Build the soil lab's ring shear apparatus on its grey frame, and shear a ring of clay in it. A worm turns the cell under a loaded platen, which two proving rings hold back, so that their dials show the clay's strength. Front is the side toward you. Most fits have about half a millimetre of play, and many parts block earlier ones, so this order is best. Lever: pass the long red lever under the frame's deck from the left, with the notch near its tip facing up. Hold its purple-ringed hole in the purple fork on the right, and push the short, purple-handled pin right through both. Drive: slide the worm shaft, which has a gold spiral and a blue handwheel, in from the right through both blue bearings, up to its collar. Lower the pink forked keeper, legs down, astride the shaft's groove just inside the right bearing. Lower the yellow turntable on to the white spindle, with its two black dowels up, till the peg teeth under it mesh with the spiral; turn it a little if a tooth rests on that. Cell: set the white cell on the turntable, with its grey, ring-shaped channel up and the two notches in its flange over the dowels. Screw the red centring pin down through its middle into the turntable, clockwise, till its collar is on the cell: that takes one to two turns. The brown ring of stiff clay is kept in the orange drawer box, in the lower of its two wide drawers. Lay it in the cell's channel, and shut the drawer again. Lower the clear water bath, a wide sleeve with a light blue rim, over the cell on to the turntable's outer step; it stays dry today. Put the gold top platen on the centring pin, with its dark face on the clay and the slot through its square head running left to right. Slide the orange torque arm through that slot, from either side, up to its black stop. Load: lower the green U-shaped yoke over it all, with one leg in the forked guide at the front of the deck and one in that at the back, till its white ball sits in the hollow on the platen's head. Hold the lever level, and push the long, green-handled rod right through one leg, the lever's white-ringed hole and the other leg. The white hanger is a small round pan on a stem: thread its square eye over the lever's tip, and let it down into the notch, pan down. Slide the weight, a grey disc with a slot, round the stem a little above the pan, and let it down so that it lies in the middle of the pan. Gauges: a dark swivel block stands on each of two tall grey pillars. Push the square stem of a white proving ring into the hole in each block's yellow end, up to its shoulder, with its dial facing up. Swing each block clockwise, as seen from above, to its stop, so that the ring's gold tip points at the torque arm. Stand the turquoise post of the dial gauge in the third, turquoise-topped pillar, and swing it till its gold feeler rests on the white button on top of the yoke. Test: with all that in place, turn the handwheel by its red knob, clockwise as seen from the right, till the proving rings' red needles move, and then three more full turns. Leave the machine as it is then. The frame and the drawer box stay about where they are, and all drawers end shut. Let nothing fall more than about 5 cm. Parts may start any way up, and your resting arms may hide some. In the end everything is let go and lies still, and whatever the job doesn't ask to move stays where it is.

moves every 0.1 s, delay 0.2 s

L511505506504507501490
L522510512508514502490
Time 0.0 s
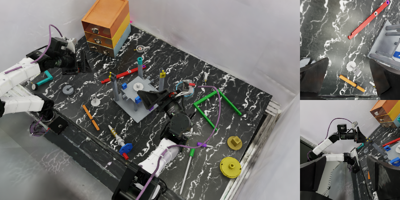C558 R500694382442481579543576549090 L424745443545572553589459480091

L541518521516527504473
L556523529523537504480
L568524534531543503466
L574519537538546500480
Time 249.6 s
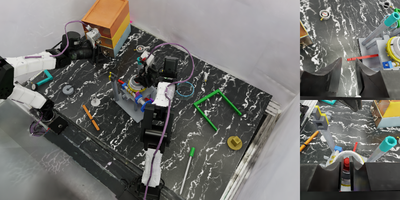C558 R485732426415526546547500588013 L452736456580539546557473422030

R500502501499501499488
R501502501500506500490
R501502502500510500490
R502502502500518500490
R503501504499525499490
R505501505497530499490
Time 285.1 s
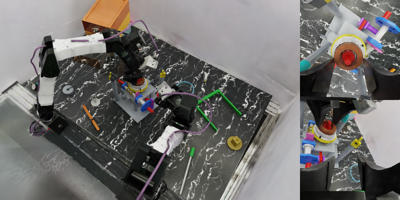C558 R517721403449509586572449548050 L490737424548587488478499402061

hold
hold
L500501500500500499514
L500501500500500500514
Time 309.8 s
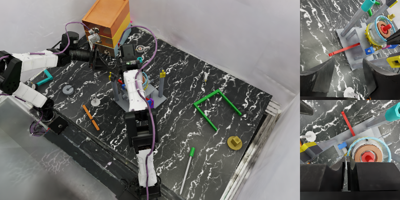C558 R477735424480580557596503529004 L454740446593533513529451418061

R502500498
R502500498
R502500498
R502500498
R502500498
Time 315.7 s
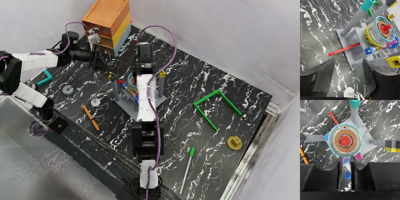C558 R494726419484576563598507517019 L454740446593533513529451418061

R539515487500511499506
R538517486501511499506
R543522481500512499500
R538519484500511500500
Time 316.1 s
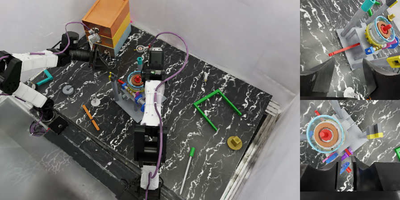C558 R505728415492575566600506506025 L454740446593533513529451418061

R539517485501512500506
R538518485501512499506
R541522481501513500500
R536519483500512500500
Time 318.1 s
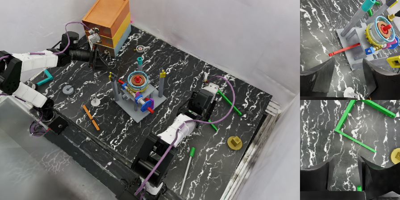C558 R561746391537564567587501451050 L454740446593533513529451418061

R532518475502513499500
R533519475503513499500
R536523471503515499500
R531524473501513500500
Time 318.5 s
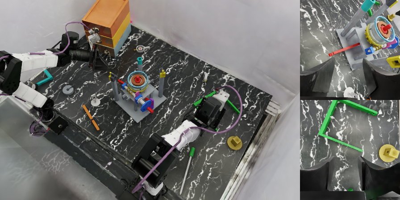C558 R571747385547560565581500441050 L454740446593533513529451418061

R531525473501513500500
R531525473501513500500
R533526469502514500500
R526526472501512501500
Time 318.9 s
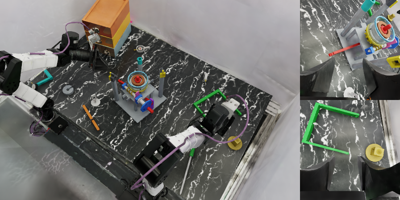C558 R582748378557554561573499432050 L454740446593533513529451418061

R522524475501510502500
R518523479501509502500
R516523480501508502500
R513524481500508503500
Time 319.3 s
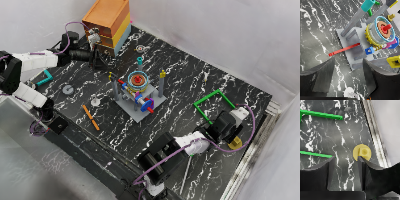C558 R591750371566550556565499424050 L454740446593533513529451418061

R509524482499507503500
R507523484499506504500
R506523485499505504500
R505525484499505504500
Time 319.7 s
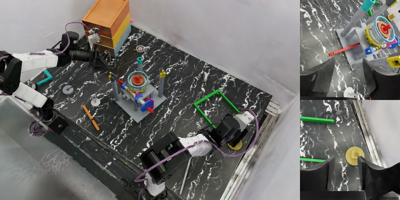C558 R596750368570547553561499421050 L454740446593533513529451418061

R505526485499505505500
R504526485499505505500
R502525487499504505500
R500524489499504505500
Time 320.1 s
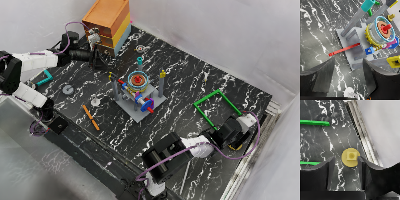C558 R598750365572546552559499419050 L454740446593533513529451418061

R498523491499503505500
R496524492498503506500
R496525491498503506500
R495525491498503507500
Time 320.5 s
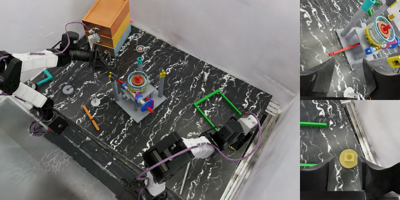C558 R600750365573545551558499418050 L454740446593533513529451418061

R496523492498502506500
R498514494499502504500
R499505497
hold
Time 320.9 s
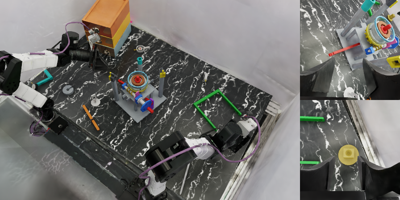C558 R599755363572549549556500417050 L454740446593533513529451418061

hold
hold
R503508502500499500510
R507518504499500500510
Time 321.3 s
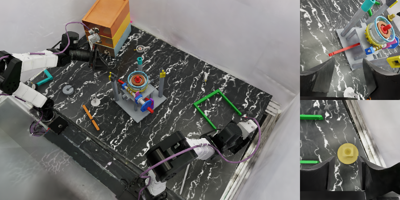C558 R599756362572550548555501417050 L454740446593533513529451418061

R510526507499500500509
R511530508
R512522509
R513513510502499496500
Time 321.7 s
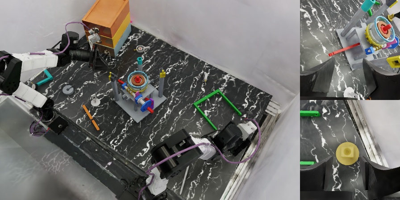C558 R600763363571552547555501417060 L454740446593533513529451418061

R513505511502499496500
R512501511503499495500
R510496510502499496500
R510492509503499495500
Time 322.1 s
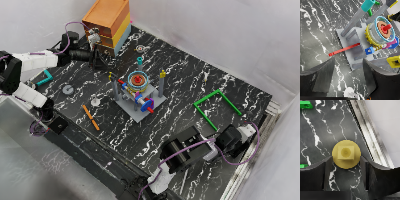C558 R601771363570554546555500416061 L454740446593533513529451418061

R508490508502499496500
R508490508502499496500
R507491507502499497500
R506492507501499497500
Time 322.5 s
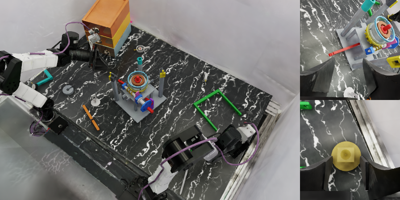C558 R602772364571553547555500416061 L454740446593533513529451418061

R506492507501499497460
R505493506501499498460
R504494505501499498460
R502497502500499499472
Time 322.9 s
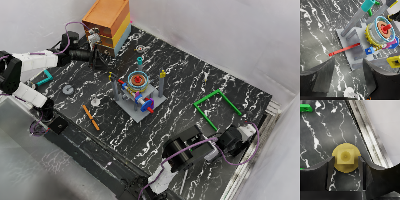C558 R603771364572551547555500416041 L454740446593533513529451418061

R501498502500499499472
R501498501500499499472
R500490501
R500481501
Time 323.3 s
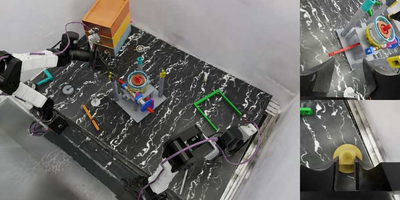C558 R604770365572551547555500416030 L454740446593533513529451418061

R500476501
R499471500
R498473499
R497480499
R496489499
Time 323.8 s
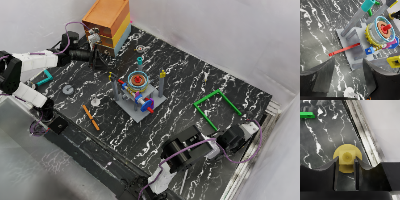C558 R605767365572550547555500416030 L454740446593533513529451418061

R495494498
R496493499
R497492499
R497492499
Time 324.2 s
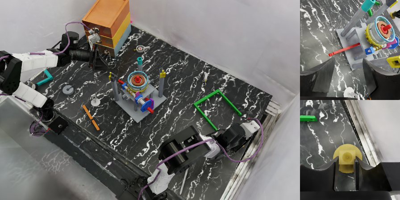C558 R605765365572550547555500416030 L454740446593533513529451418061

R498492500
R499495500
hold
R499504499
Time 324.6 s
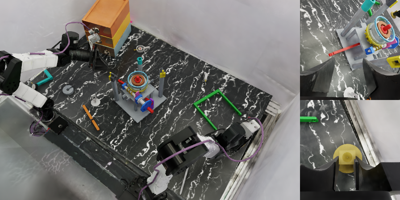C558 R604762365573550548555500416030 L454740446593533513529451418061

R499504499
R499503500
R499503500
R500503500
R500503499
R500503499
R499503500
R499503500
R489501507499500502490
R479499514498500503490
R459493524498501505490
R443485529498503507490
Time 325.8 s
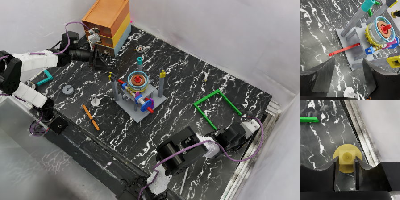C558 R604762366572550548555499417030 L454740446593533513529451418061

R432476526500506507490
R429474519500509508490
R427478510499511510490
R427482504498513511490
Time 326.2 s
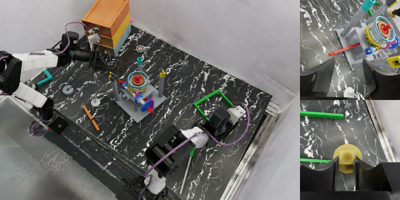C558 R587755379568552551560501420030 L454740446593533513529451418061

R428482501496512511490
R431476501496511510490
R435468504495509507490
R437462505495508505490
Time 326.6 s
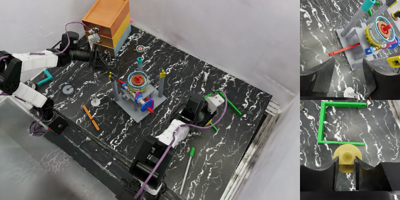C558 R563748386564557550559505419030 L454740446593533513529451418061

R438463506493506503490
R440465505491504501490
R443468508490502499490
R445474513489502497490
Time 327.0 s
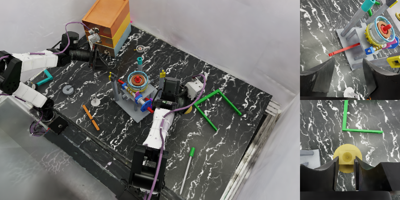C558 R540734394560561552561507421030 L454740446593533513529451418061

R447481518489501495490
R448483522490501493490
R451485527493502492490
R453486531496503491490
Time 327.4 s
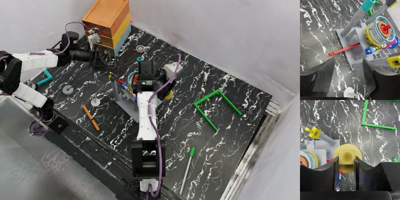C558 R519723404556562555567505426030 L454740446593533513529451418061

R458491532500505490490
R462494531502506490490
R471498525504507491490
R480498521505508492490
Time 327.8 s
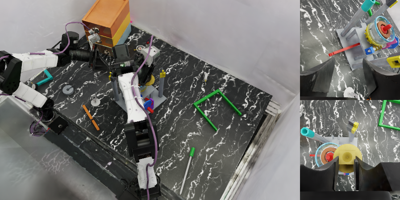C558 R499717418555560558571502430030 L454740446593533513529451418061

R491502511504508492490
R499506506503508493490
R504512500501507493490
R507516499501506494490
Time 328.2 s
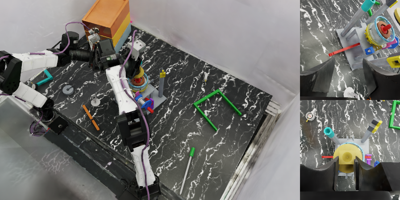C558 R489718426557556560570504429030 L454740446593533513529451418061

R507517498500506494490
R507518497499505495490
R506510498500505495490
R506509498501504495490
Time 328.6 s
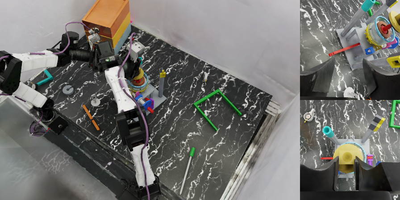C558 R489721427559555559569503428030 L454740446593533513529451418061

R506509497500504495490
R507509496499504495490
R507504496500504495490
R506503496500504495490
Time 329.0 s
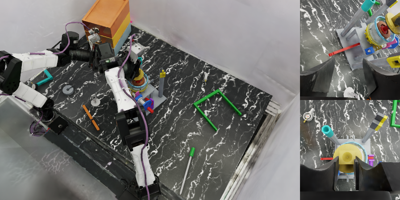C558 R489723427559554559569504428030 L454740446593533513529451418061

R506503496500504495490
R507503495499504495490
R506504495499504495490
R505504495499503496490
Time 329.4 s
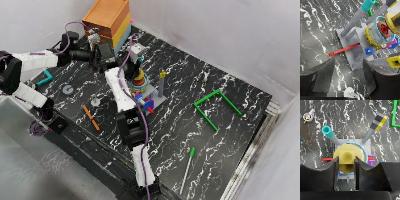C558 R489723427560553559568504427030 L454740446593533513529451418061

R504505496498502497490
R502505497497501498490
R501503498
R500502500
